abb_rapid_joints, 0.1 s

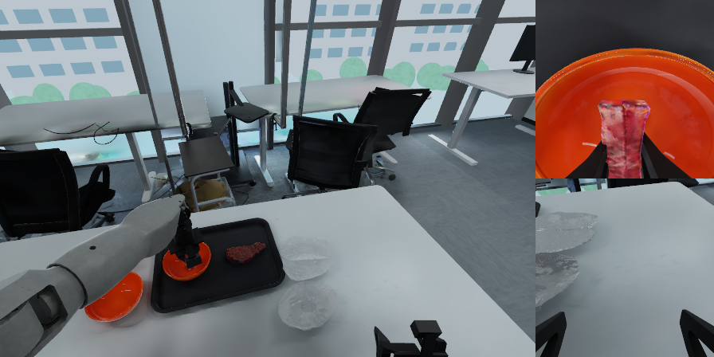R joints 31 -3 -2 126 -5 -27 0, 441 -235 139, 92 1 -38, 0 -100 -3, 89. L joints 58 38 -72 -57 -33 -40 70, 704 315 62, -2 1 -100, -50 87 2, 22. Torso joints -242. Base. Camera 154 58 775, 81 0 -58, 0 -100 0
T_ROB_R: MoveAbsJ [31.4,-3.1,-1.7,125.7,-5.0,-26.9,-0.4], vmax, fine, tool0;
T_ROB_R: g_MoveTo 88.9;
T_ROB_L: MoveAbsJ [57.9,37.9,-72.3,-56.9,-32.8,-40.3,70.1], vmax, fine, tool0;
T_ROB_L: g_MoveTo 22.5;
Set_torso [-242.3];
Set_base [0.0,0.0,0.0];

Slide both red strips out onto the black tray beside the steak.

T_ROB_L: MoveAbsJ [59.4,39.6,-69.5,-62.6,-27.7,-29.2,77.2], vmax, fine, tool0;
T_ROB_L: g_MoveTo 16.5;
